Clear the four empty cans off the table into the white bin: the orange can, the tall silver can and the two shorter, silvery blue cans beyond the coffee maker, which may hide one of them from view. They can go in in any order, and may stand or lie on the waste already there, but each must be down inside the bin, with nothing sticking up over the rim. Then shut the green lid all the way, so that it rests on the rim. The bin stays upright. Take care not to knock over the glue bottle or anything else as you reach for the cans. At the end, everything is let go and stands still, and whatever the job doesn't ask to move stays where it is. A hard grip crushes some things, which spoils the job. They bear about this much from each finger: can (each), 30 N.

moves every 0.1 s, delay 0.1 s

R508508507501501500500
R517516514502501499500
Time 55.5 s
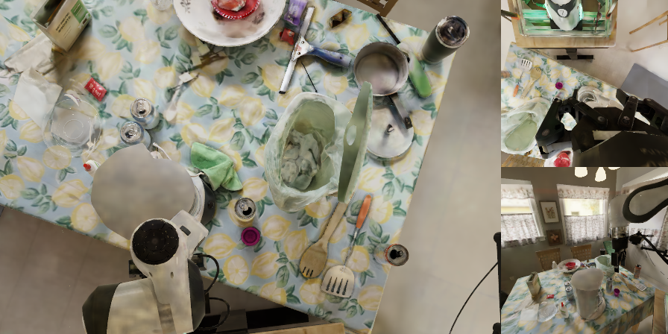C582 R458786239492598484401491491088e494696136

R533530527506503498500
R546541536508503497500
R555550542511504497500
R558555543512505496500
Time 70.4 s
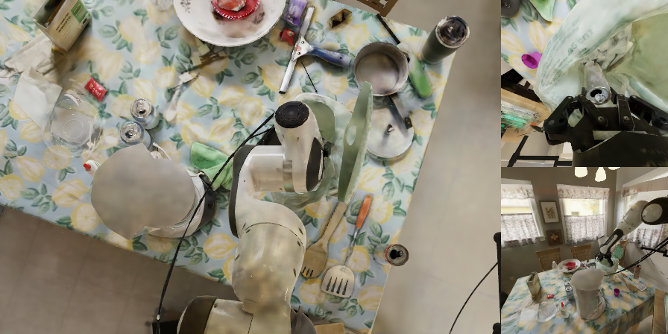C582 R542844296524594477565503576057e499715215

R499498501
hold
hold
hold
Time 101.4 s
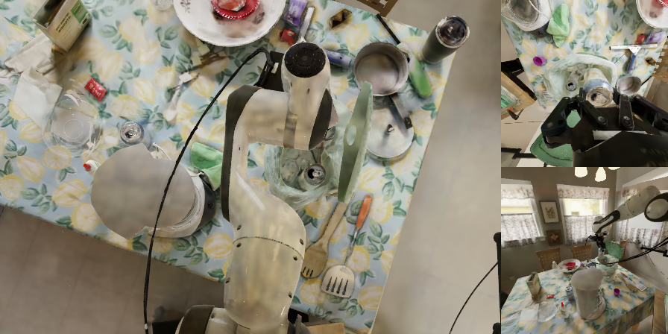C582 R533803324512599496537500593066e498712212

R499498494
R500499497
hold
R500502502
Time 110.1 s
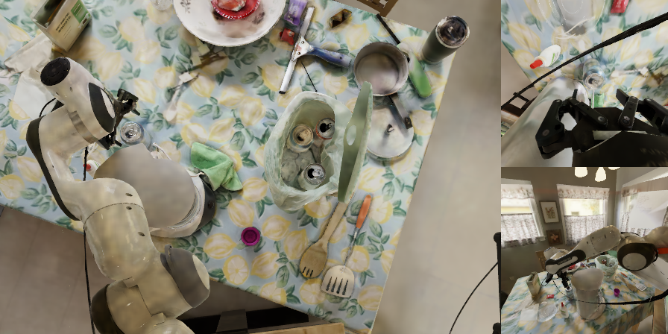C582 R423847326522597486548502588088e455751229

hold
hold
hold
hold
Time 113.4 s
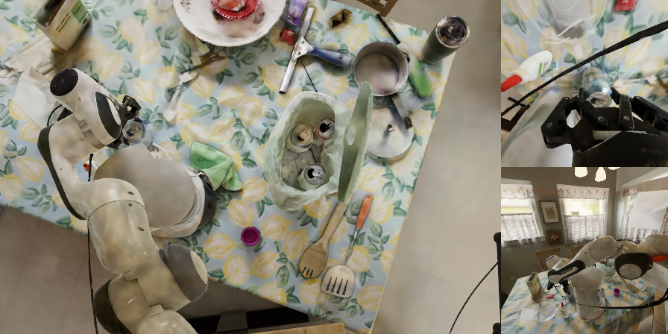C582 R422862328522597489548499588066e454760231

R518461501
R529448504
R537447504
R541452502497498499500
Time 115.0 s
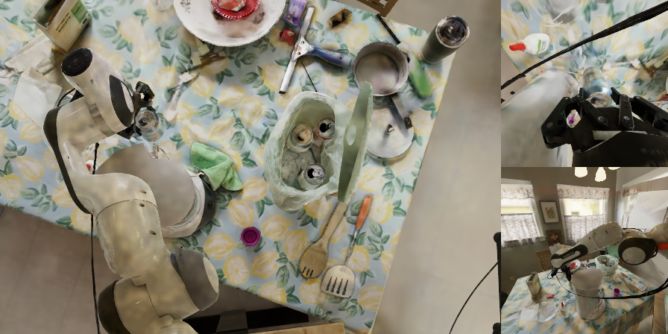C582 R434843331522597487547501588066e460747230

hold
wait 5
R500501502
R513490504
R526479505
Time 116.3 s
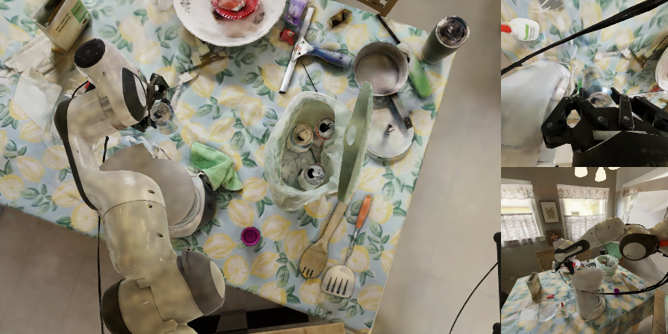C582 R447833334524596488547499588066e463741229

R575448478499489503500
R573452472500486503500
R571458467501483503500
R570462464502481504500
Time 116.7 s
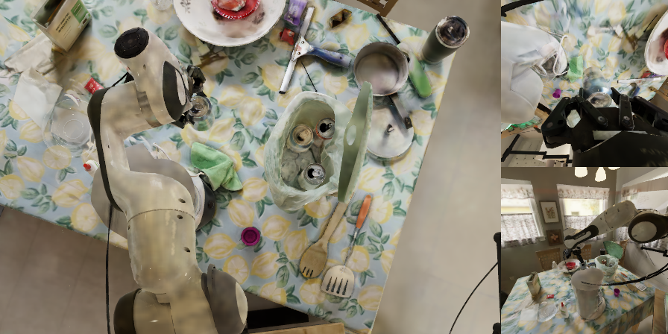C582 R472816332525596489538500593066e473726222

R570467459502480504500
R571469457502479504500
R571474454502480503500
R571477454503480503500
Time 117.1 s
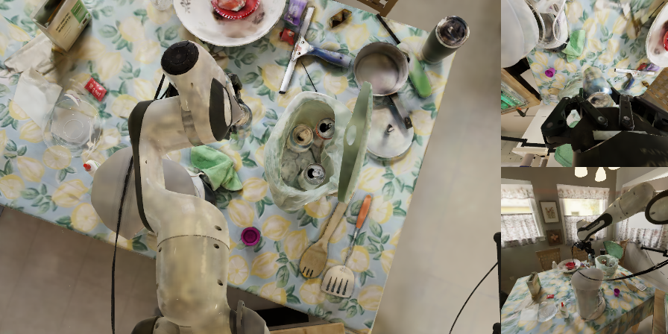C582 R496805323526596493520502598066e482712211

R570484455503482502500
R569490456504483502500
R556501464504486502500
R542510473504489502500
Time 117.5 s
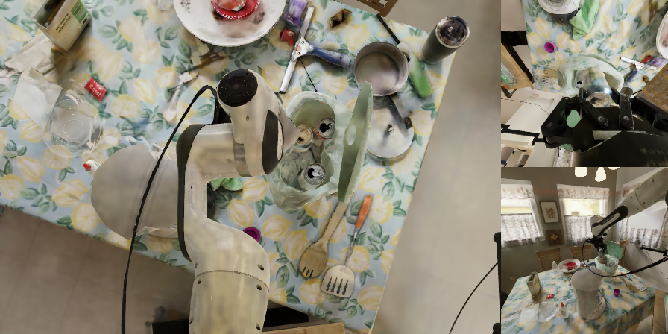C582 R520799311526597497505502600066e490702199

R521511484503492501500
R505509494503495501500
R496505500503496500500
R495501503504497500500
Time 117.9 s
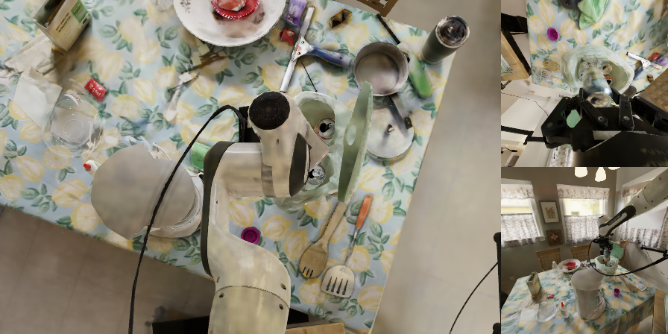C582 R530801305525597498499502600066e493700194

R495500504504497500500
R495499503504498500500
R495499501503498501500
R497499500
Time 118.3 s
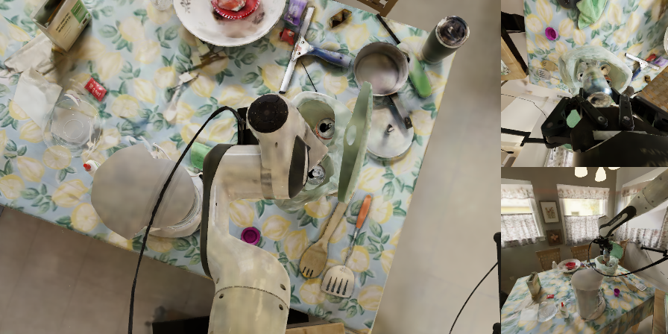C582 R529802306525597501497500600066e493700193

hold
hold
hold
R502501501
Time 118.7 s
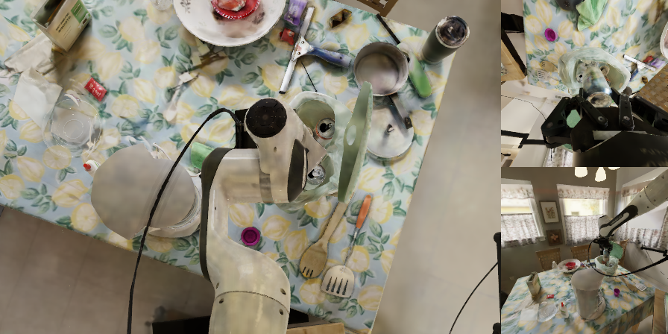C582 R528801306524597502496499600066e493699192

hold
hold
hold
hold
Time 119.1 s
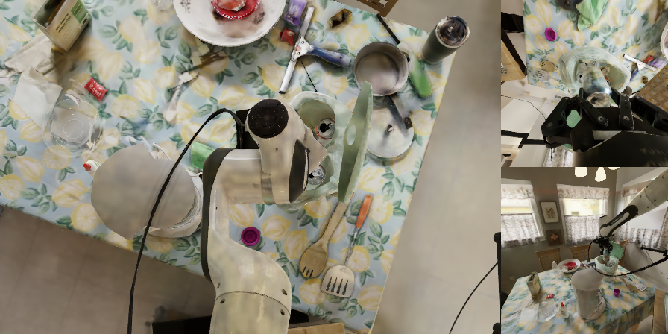C582 R528801305524597502496499600066e494699193

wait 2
R500514503499502500500
R500528505499504501500
R499544505498505502500
R499555505498506503500
R499559504499506502500
R499558504499505501500
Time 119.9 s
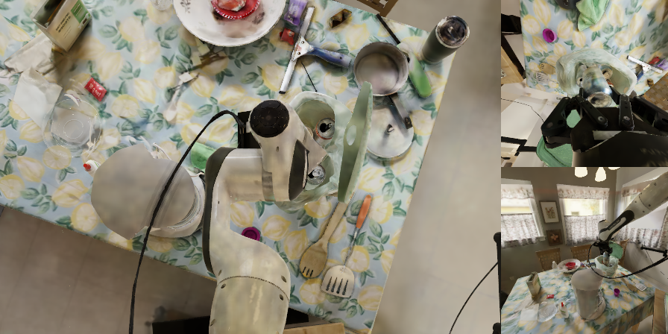C582 R528812306523597500497500600066e493702197

R499554504500504501500
R499551504500504501500
R500549504501504501500
R501548504501504501500
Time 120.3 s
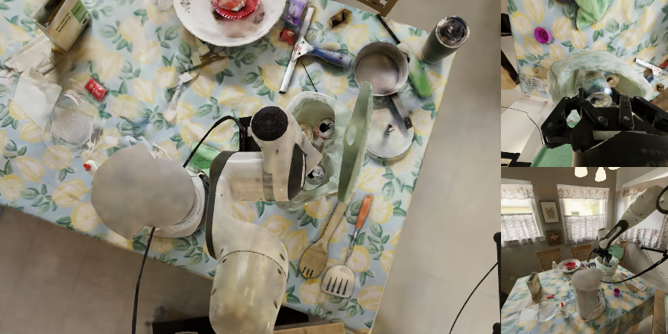C582 R529828306523597499498501600066e493706205

R501546504501504501500
R501545504501504500500
R501538504501504500500
R500532504500503500500
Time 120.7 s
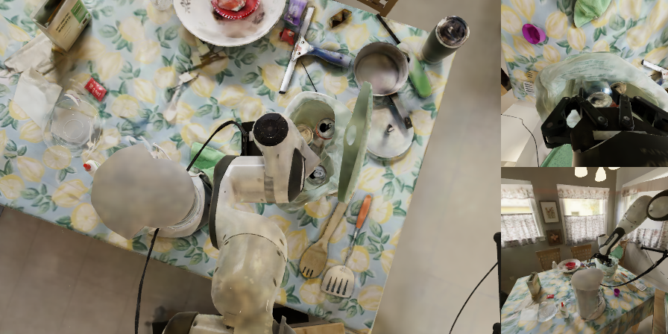C582 R530843306523597499499501600066e493711211

R499521503500503501500
R498512503500503501500
R499505504500503501500
R499501504501503501500
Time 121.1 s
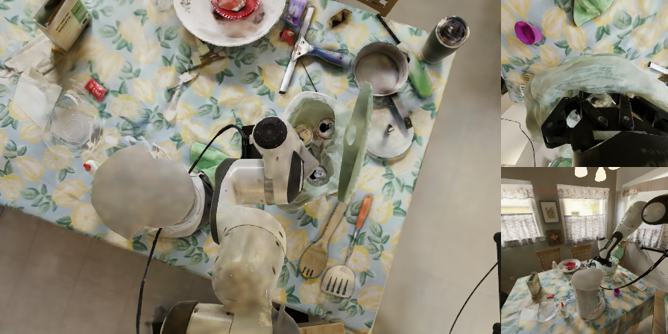C582 R530848306522597499499502600066e493714214

R499501505501503500500
R499501505501503500500
R499501504500503500500
R499501504500503500500
R499501504
R499501503
R499502502
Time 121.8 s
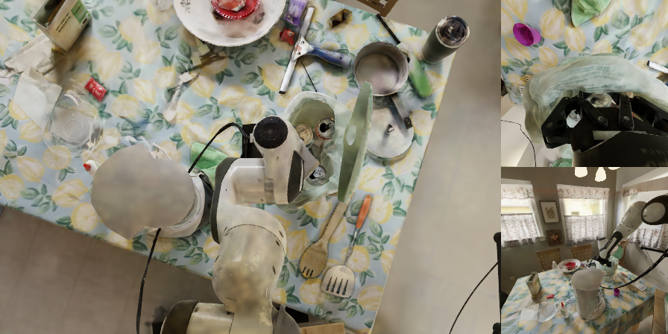C582 R530848306522598499500501600066e493714215

hold
hold
hold
R499499498
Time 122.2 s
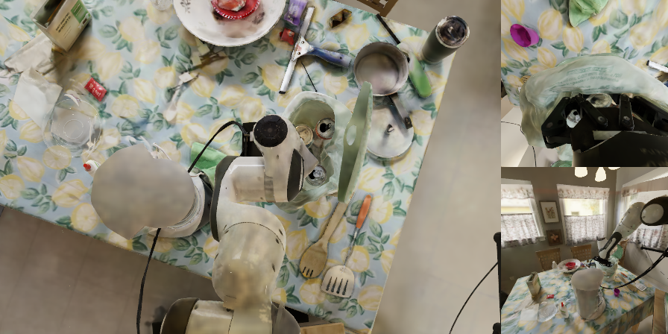C582 R530848307522598499501501600066e493715215

R499498498
R499498498
R500498498
R500499498
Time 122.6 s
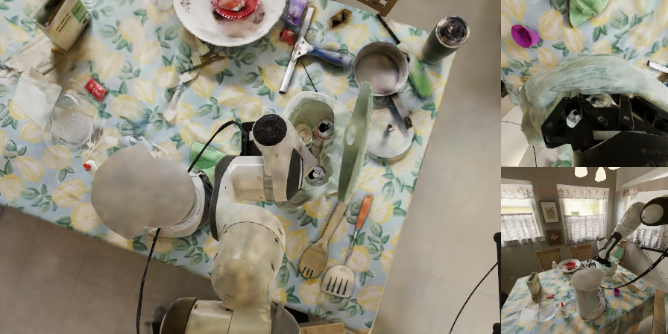C582 R529848307522598498501501600066e492715215

R501499498
R501499499
R501499499500500500507
R501499499500500500507
R501499499500500500506
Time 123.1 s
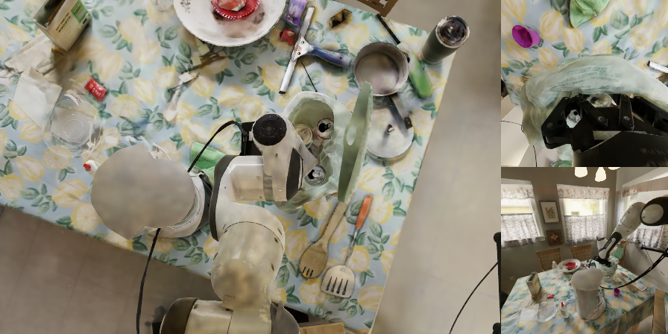C582 R529848307522598498501502600074e492715215

hold
hold
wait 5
R499485500
R498471501
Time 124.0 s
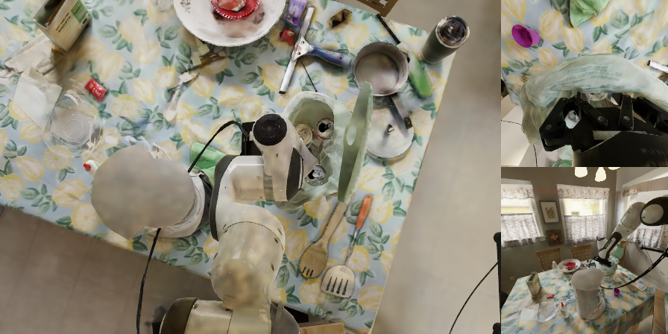C582 R529848307522597498502502600073e492714215

R497446504500496500500
R497427506500491501500
R498413510500481500515
R501407512499474500515
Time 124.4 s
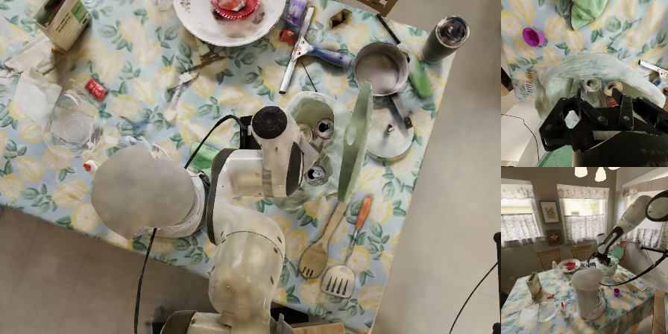C582 R528834309522598499498502600074e492710210

R503407516498466499513
R504410519498461497500
R507413524497457496500
R510416527497455495500
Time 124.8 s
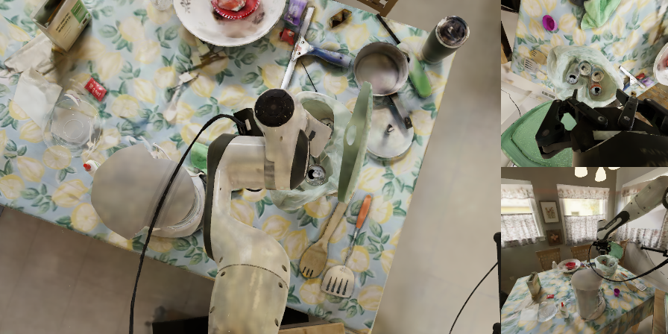C582 R528806314520598505466502594088e493703199

R521419530497454493500
R529421533497454493500
R548434530497456492500
R563446528497457492500
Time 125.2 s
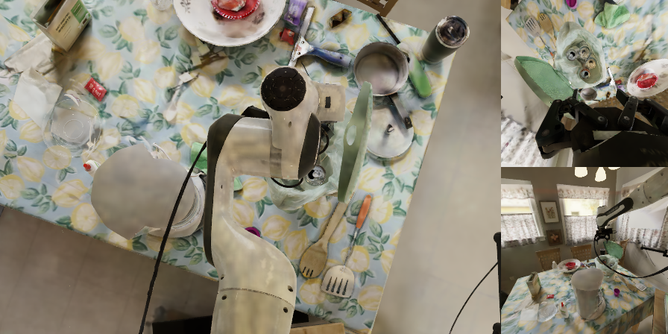C582 R533777322521597514425507565088e496701196

R578472521497462493500
R586494517497466493500
R574515513497474494500
R559525514499480495500
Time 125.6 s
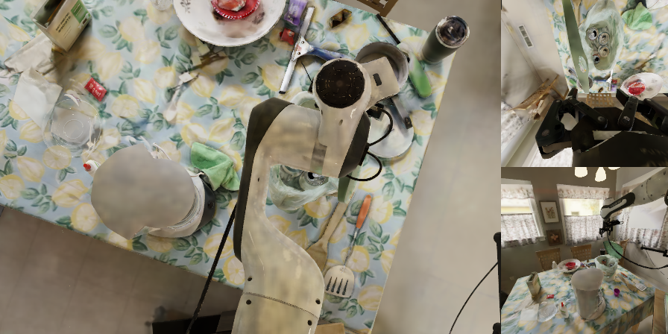C582 R553768323521596518409513539088e500702197

R535521517501487496500
R518514518502492497500
R508506518502495498500
R506501516503497498500
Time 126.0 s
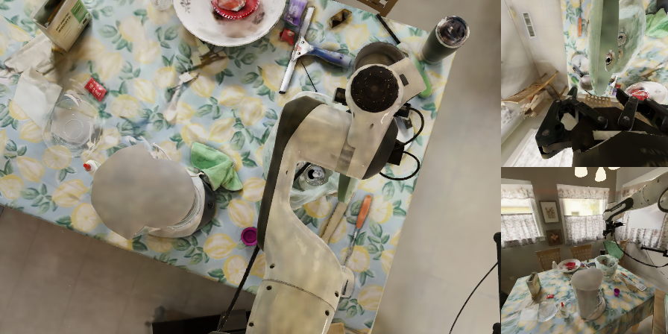C582 R563773323521596518405515527088e503705201

R507500515503497499500
R509502513503498499500
R509503511
R507504508
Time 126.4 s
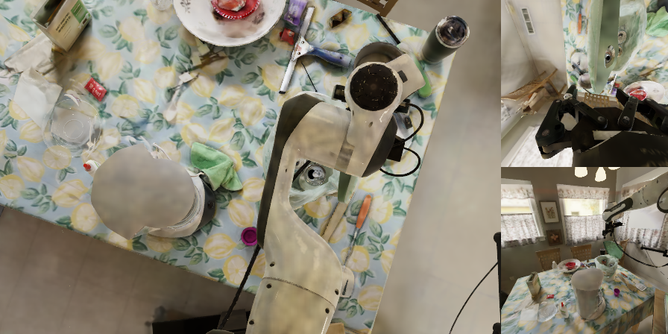C582 R563773325521596520405515526088e503705201

R504503505
R500500503
R499498501
R498498500
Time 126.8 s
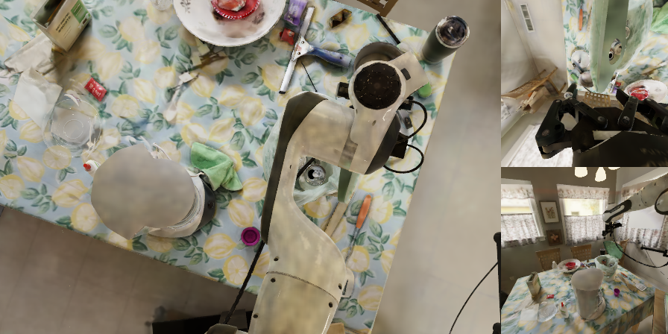C582 R565774327521595521405516525088e504706203

R499498498
R499500498
R499500497
R499500497
R499500497
R499500497
R499500497
R499512497499500498500
R498525497498500496500
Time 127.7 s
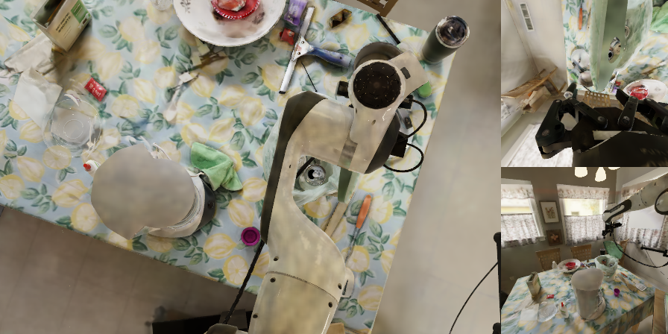C582 R565774327521595521404516525088e504706203

R493536499497500494500
R488543501496500491500
R474539506494502488500
R464533509493503486500
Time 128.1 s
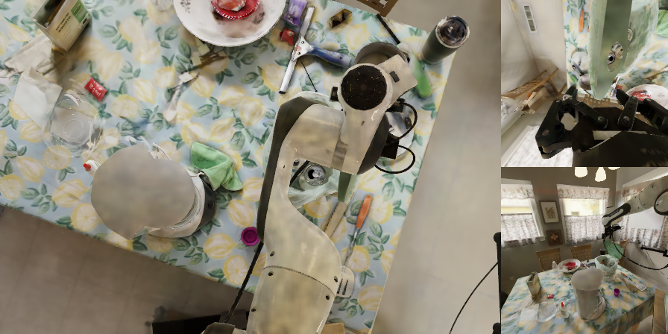C582 R562783327524595518405520523088e503707204

R454531512490504482500
R450532512487505479500
R453540509484507478500
R458546510483508477500
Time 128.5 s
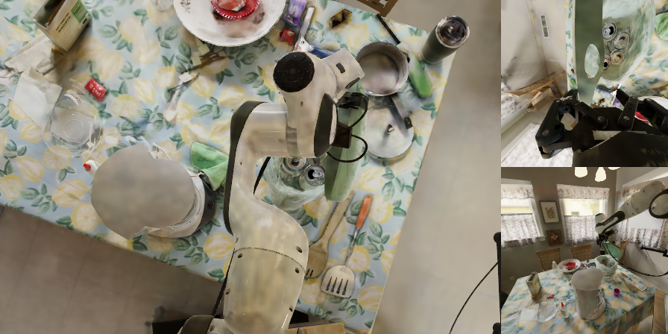C582 R547794329538592508409536521088e497710210

R468552512484509478500
R476556513485509479500
R486556514489508481500
R492554514493506483500
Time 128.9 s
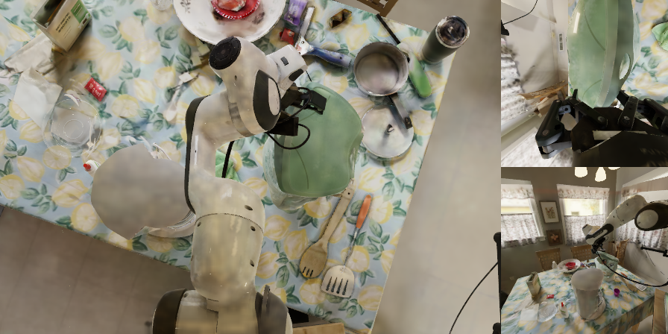C582 R532811330552585490417553518088e488721221

R498547513497504486500
R500539511499503489500
R501526510500503491500
R500516510501502493500
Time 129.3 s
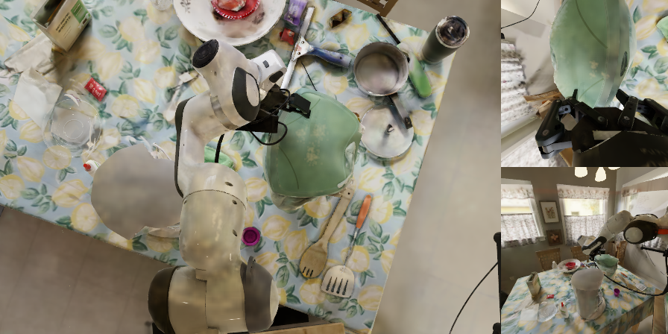C582 R529831331558580483422560517088e484734230

R501505509502501493500
R501498508502501494500
R502495507502501494500
R503493506502501494500
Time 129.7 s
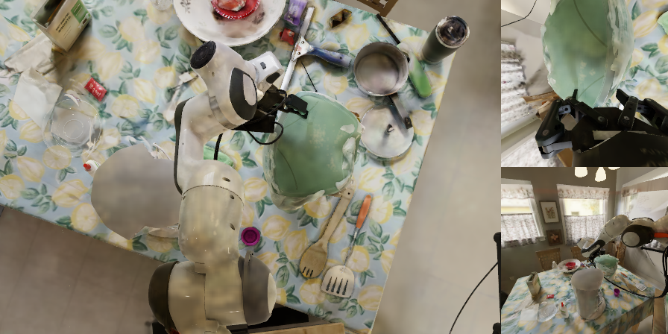C582 R528833332559579483423561518088e484737232

R503494505501501494500
R503495504501501494500
R502496503501501495500
R501498502500501496500
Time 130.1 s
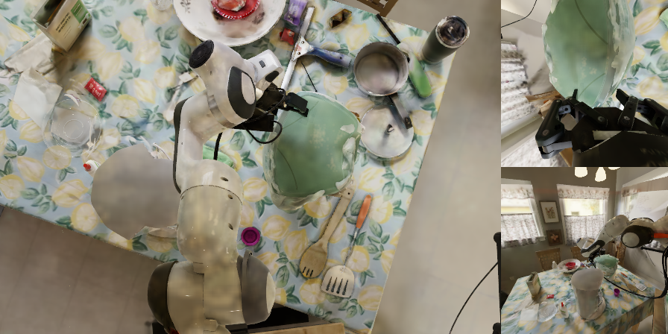C582 R528832333560578484424563519088e483738232

R501498500
hold
R502499500
hold
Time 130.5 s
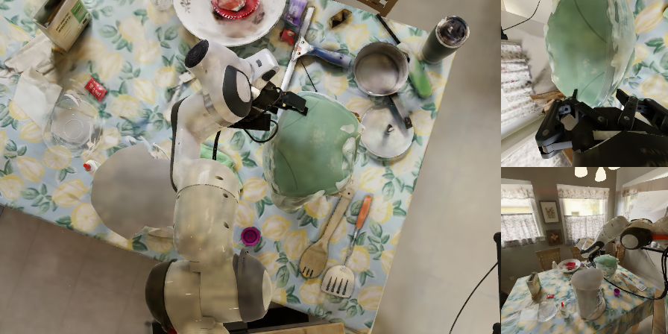C582 R529832334563576483426565519088e482739232

hold
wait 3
R494493501
R488484502
R480471504
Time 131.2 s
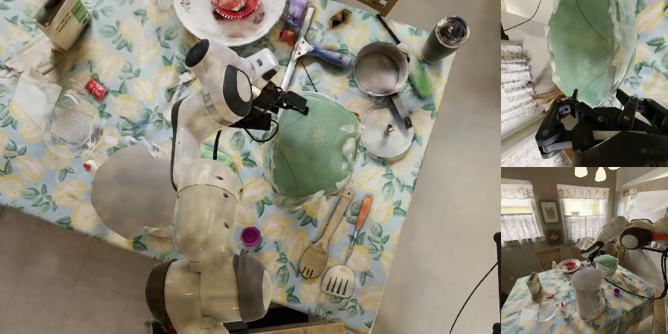C582 R529831334563576483427565520088e482739232

R474461505
R471449505
R471440504499498503500
R475440502499498504500
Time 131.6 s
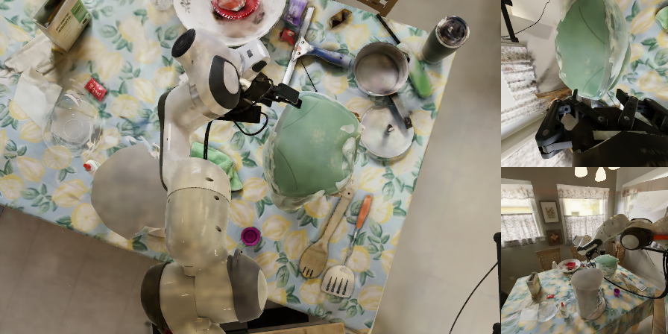C582 R523820336565575483428567520088e480738232

R480443501499499504500
R487463498499499504500
R491482498499499504500
R493497497498499504500
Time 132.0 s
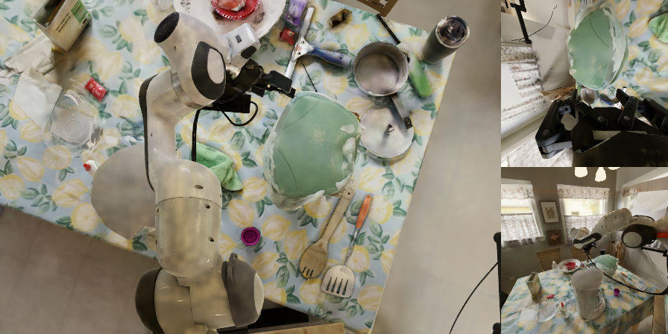C582 R519804337565574484429567521088e479736230

R494503496498499504500
R494503497498498504500
R494503498498498504500
R495502498499499504500
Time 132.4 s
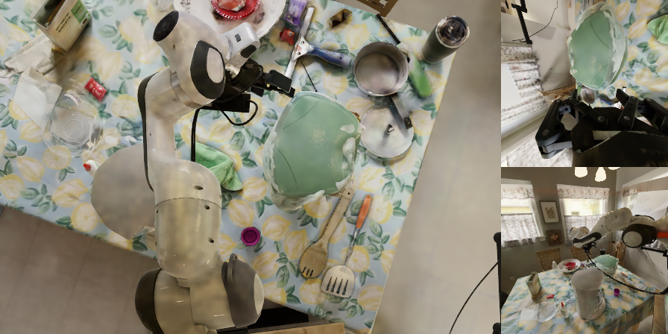C582 R518803337564575484428566520088e479735230

R497501498499499503500
hold
hold
R501498499
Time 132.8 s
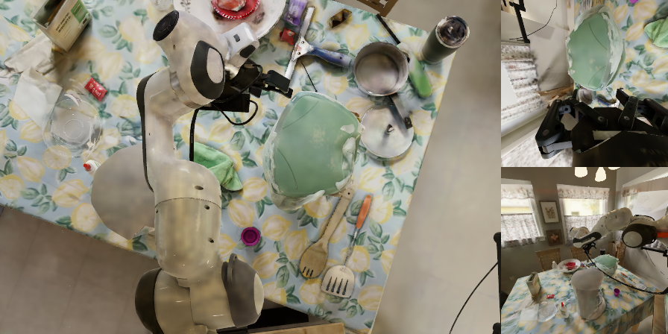C582 R517804337563576483426565519088e479735230

R501498499
hold
hold
hold
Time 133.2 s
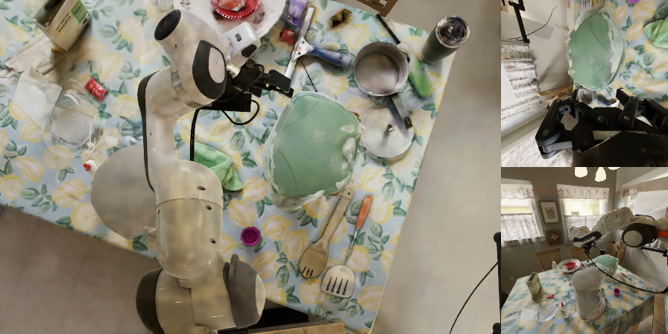C582 R517803337562577484426564519088e479735230

R500502499
R500502499
hold
hold
hold
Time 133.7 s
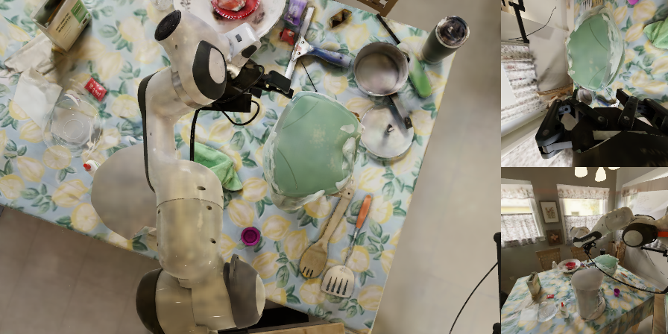C582 R517804337562577483426564518088e479735230

hold
hold
hold
hold
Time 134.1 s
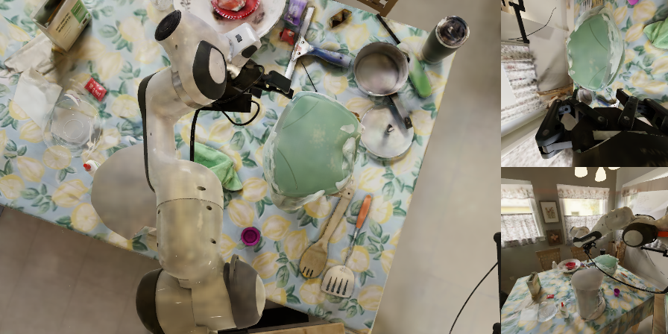C582 R517804336562577483426564518088e479735230

hold
hold
hold
hold
